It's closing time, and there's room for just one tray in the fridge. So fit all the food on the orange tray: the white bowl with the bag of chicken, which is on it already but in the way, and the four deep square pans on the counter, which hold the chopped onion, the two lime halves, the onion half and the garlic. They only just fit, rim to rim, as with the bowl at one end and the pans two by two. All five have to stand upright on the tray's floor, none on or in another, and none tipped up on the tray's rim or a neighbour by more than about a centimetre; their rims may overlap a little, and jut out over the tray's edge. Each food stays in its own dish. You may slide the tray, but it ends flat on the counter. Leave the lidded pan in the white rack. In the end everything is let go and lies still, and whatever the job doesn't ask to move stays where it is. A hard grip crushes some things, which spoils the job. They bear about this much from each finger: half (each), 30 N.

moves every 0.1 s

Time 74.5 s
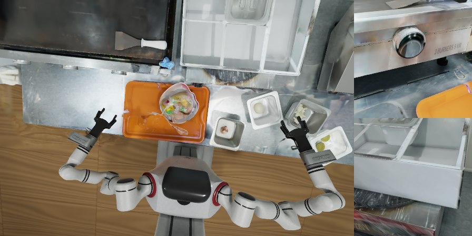C601 R613725206477560577596503527063e612707105 L402753207539558571587500451063e405732123

R493502502499496500500 L493496500
R486504503498493499500 L486493500
R471508506495485498500 L479489500
R461511509494479497500 L477487499
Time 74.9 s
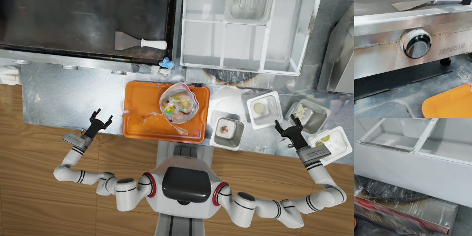C601 R605728207467564570591502540063e614705111 L396751207539558571587500452063e400729124

R448515513493473496500 L476486499
R439518514492468494500 L477486499
R435519515492466492500 L476486500
R435519516493465491500 L476486500
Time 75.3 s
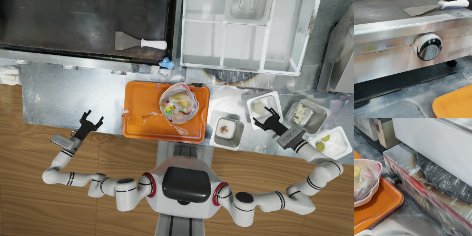C601 R581737211448575542565502576063e617701131 L386745206539558571587500452063e393722125

R436521517494465490500 L480488500e485480499
R435522517495466490500 L483489500e487481498
R434523517497466490500 L490495499
R434524516498465490500 L496498500
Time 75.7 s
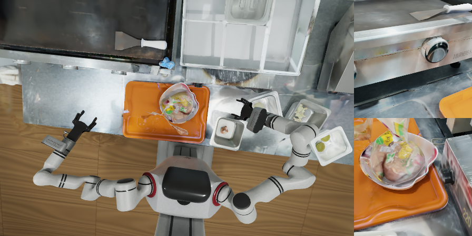C601 R555748216448584511522501598063e609699160 L380742206539558571587500451063e389716125

R435524516499466489500
R436525515500468489500
R445522512501472491500
R454519509501477493500
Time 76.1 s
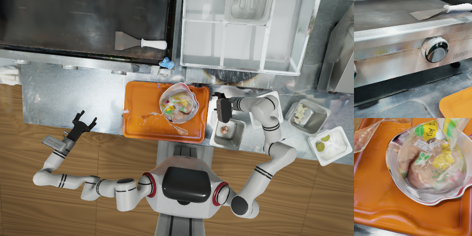C601 R533758221460591492480500598063e588696181 L380742206539558571587500451063e389716125

R468513507501485495500
R477508505501490497500
R490504503501495499500
R496501501 Le499497496
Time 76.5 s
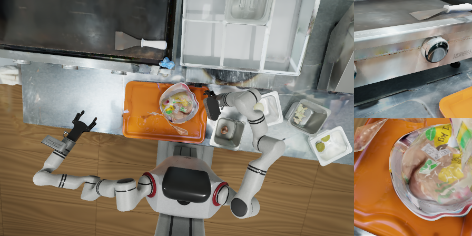C601 R525760222464593488468500595063e578695186 L380742206540558571587500451063e389716125

Le499497496
hold
hold
hold
R498507499
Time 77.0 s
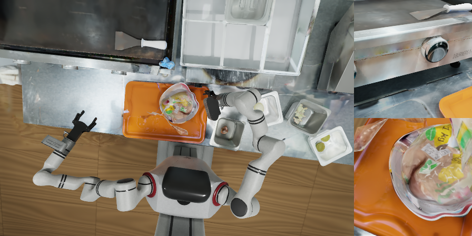C601 R525761222464593488468500595063e578696186 L380742206539558571587500451063e389715124

R496514498
R492526496
R489534496
R487538494
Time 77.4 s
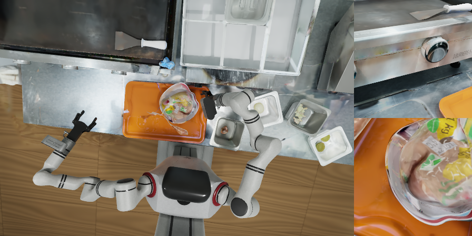C601 R522771221464593489468499595063e577701185 L380742206539558571587500451063e389715124

R486537494
R484526496
R483514499
R479505498
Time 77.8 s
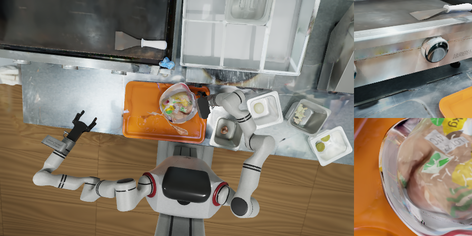C601 R516780220464593488468500595063e573706184 L380742206539558571587500451063e389715124

R475502496
R473500492
R471499489499499502500
R469498487499499503500
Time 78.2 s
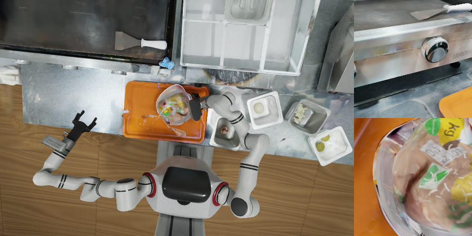C601 R507781217464593488469500595063e569708185 L380742206539558571587500451063e389715124

R470499487
R470499487500500502500
R470499487
R470498488499499502500
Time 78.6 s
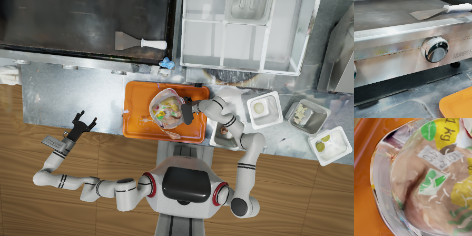C601 R497781212463592488470500596063e565710184 L380742206539558571587500451063e389715124

R470498488499499503500
R470498487
R470499487500500502500
R470499487
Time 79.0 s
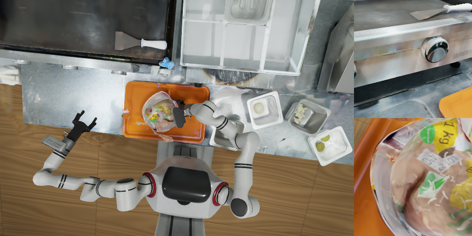C601 R487781207461591488472501596063e560711184 L380742206539558571587500451063e389715124

R470498487500500503500
R470498487
R470498487
R470498487500500502500e487495503
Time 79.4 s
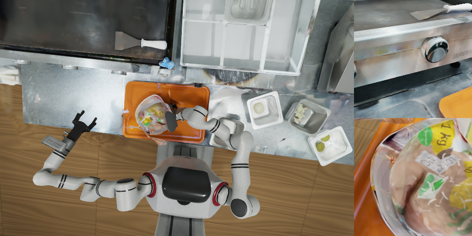C601 R477781203459591488473500596064e555712184 L380742206539558571587500451063e389715124

R470498487e488494503
R470497487499500503500
R469497487499500503500
R470498486
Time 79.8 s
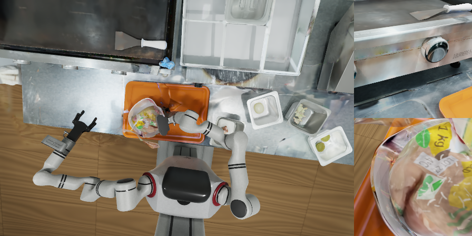C601 R467781198457590488474501597064e549711184 L380742206539558571587500451063e389715124

R470498487500500502500
R471498487e486491502
R472499487500500502500e487489503
R476497489
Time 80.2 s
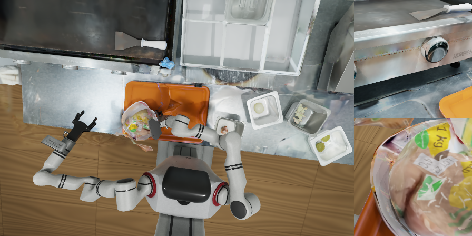C601 R458781194456589489475500597064e543708184 L380742206539558571587500451063e389715124

R479497490
R480498490
R480498490
R481498491e489488502
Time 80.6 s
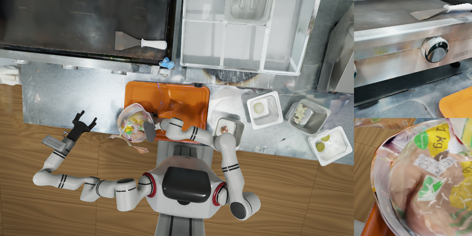C601 R451782190456589488475500597064e538707183 L380742206539558571587500451063e389715124

R483498492e490486502
R489496496
R494496498
R495497498
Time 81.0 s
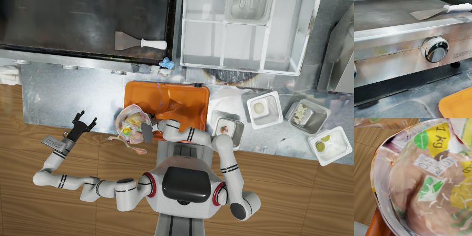C601 R449781189457589488474500597064e536704183 L380742206539558571587500451063e389715124

R495497498
R495497498
R495497498
R496497498
R497498499
R498499499
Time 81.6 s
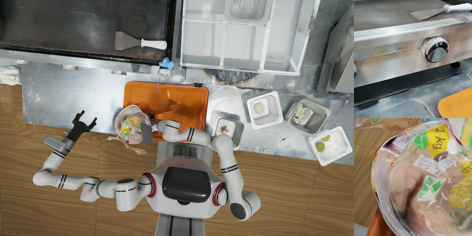C601 R448781189456589488474500597064e536704183 L380742206539558571587500451063e389715124

hold
hold
hold
R507494502
R514489503
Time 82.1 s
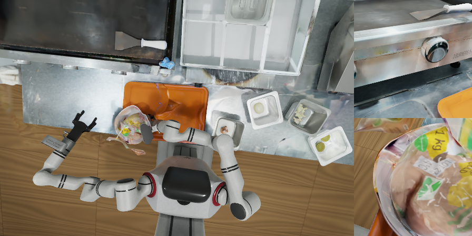C601 R449779188455588488474500597064e537703184 L380742206539558571587500451063e389715124

R520474506500500500500
R521462507
R520458508
R518460506501501497500e511468509
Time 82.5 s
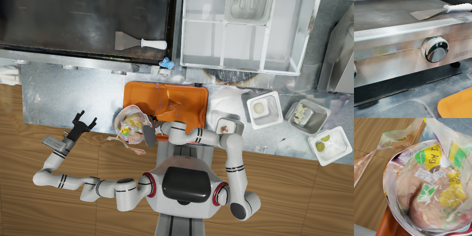C601 R454763189453587487474501597064e544697188 L380742206539558571587500451063e389715124

R529474505500503496494e520476508
R543487507500505494493
R562499508499507492487
R571501507499508491490
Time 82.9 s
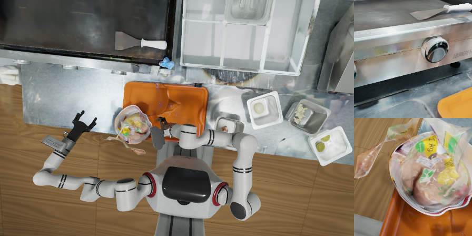C601 R469756190457590488480503598052e556690190 L380742206539558571587500451063e389715124

R577504508499510491492
R576504507498510491500
R576505507498509491500
R575505507498509491500e546503485
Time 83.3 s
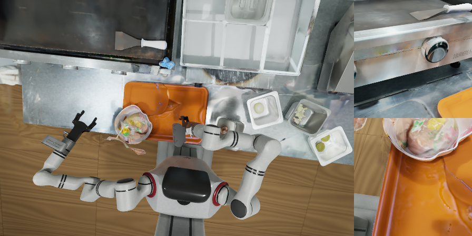C601 R497756192465593491492507599047e575689188 L380742206539558571587500451063e389715124

R576506506497510491500e545504481
R577507504496510491500
R577508503496509492500
R576508503496509492500
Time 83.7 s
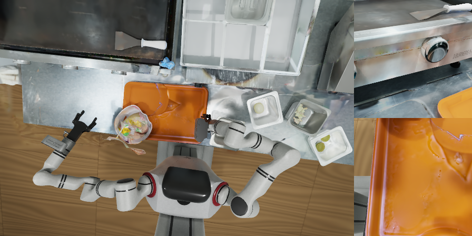C601 R524758195472596490504511599047e592689180 L380742206539558571587500451063e389715124

R576509502496510491500
R576509501496510491500
R569509500495508493500
R562509499495508494500
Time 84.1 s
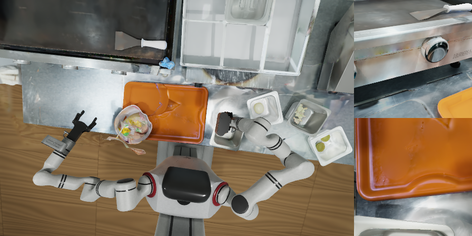C601 R549761197479597489515515598047e603688171 L380742206539558571587500451063e389715124

R545507498497506495500
R533505497497504495500e507503491
R519503497498502497500e502504496
R511503496498501498500
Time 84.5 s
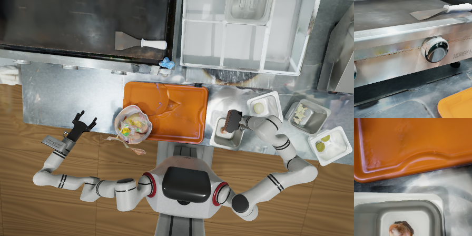C601 R559762198481597488520516597047e606688168 L380742206539558571587500451063e389715124

R507503496
R507502496
R506502496
R507502496
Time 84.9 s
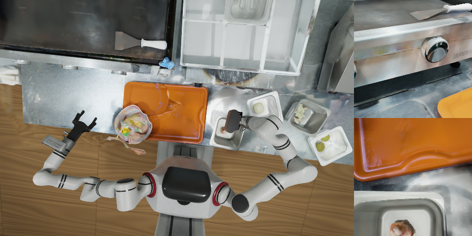C601 R559762197482597487519516597047e606688168 L380742206539558571587500451063e389715124

R505502498
R504501499
R502500500
hold
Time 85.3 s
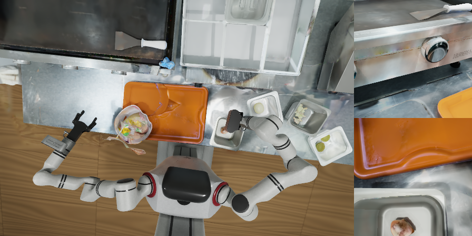C601 R560762197482598487520517597047e606689167 L380742206539558571587500451063e389715124

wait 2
R501507499500501499500
R501514499
R498523497
R495528496501501501500
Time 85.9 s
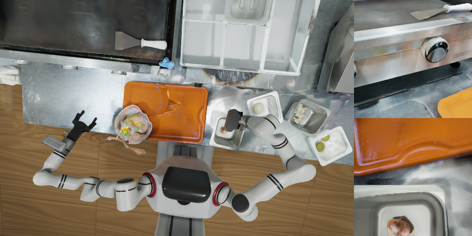C601 R561769197484598487521516596047e607691167 L380742206539558571587500451063e389715124

R493528495
R493525495
R493519496
R494514496
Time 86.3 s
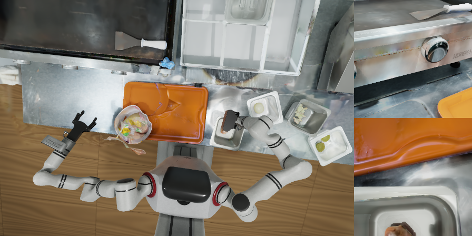C601 R559778195483598488522516596047e607697165 L380742206539558571587500451063e389715124

R496507498500500501460
R498503499500500501460
R498500500500500500467
R498500500500500500487
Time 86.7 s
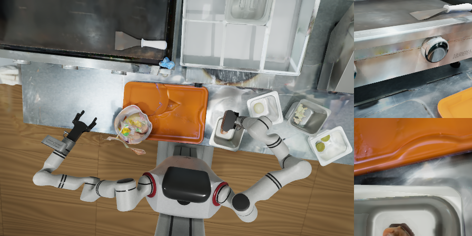C601 R559779194483598488522516596002e607698165 L380742206539558571587500451063e389715124

R498500500
R498499500
R498499500
R498494500
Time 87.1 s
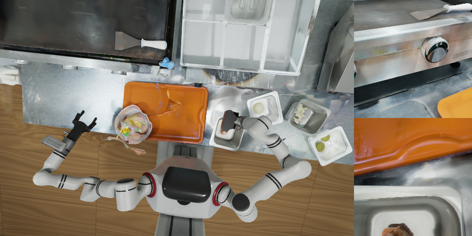C601 R559779194483598487522516596002e607697165 L380742206539558571587500451063e389715124

R498488500
R500479500
R502473500
R501477500
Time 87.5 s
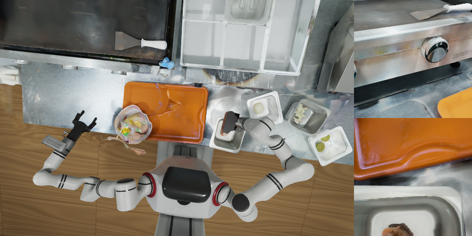C601 R558771194483598488522516596002e607694166 L380742206539558571587500451063e389715124

R501484500
R501492500
R501496500
hold
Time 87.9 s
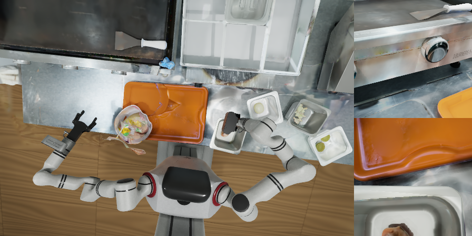C601 R558768194483598487522516596002e607692166 L380742206539558571587500451063e389715124

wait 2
R496499503500503500500
R490499506500507500500
R479499511500512500500
R471499516500517500500
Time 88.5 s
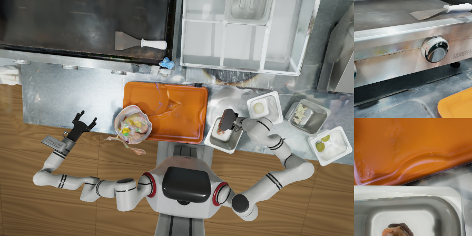C601 R553767197482598489536517592002e604692169 L380742206539558571587500451063e389715124

R459498522501523501500
R451498524501527500500
R441498526502530500500
R436499527502533500500
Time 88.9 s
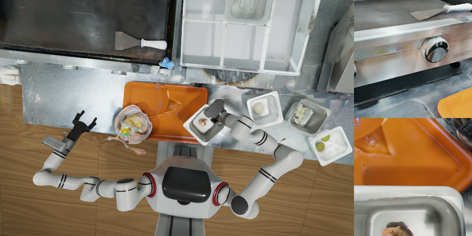C601 R533767205480598499573516566002e592693179 L380742206539558571587500451063e389715124

R433499526502533501500
R433499524501532501500
R433500522501530500500
R434501521501529500500e433503518
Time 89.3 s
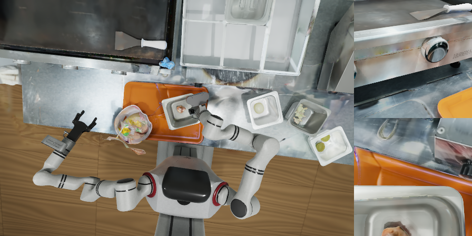C601 R507767215482598509596515522002e571693188 L380742206539558571587500451063e389715124

R441502517501523500500e438503510
R449504513501519500500
R458508510501512500500
R463511508501505500500
